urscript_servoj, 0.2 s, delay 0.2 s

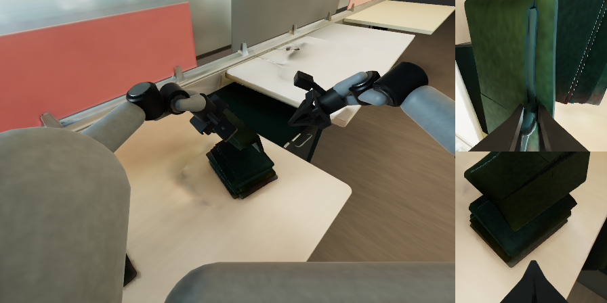R joints -24 51 -14 -123 16 43 -68, 534 -111 196, 16 69 -71, 98 -22 0, 0. L joints -27 48 -22 -116 -30 -23 -69, 543 83 170, 29 -45 -84, -47 70 -54, 12. Torso joints 559. Base. Camera 65 62 547, 71 2 -70, 1 -100 -2
servoj([-0.4243, 0.8882, -0.2403, -2.1415, 0.2822, 0.7590, -1.1796]) # right
rq_move(255) # right
servoj([-0.4685, 0.8381, -0.3899, -2.0325, -0.5195, -0.3993, -1.2125]) # left
rq_move(222) # left
set_torso([0.559])
set_base([0.000, 0.000, 0.0000])

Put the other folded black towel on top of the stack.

servoj([-0.5221, 0.6825, -0.4718, -1.9703, -0.5911, -0.3944, -1.2462]) # left
rq_move(255) # left
set_base([0.000, 0.000, -0.0005])
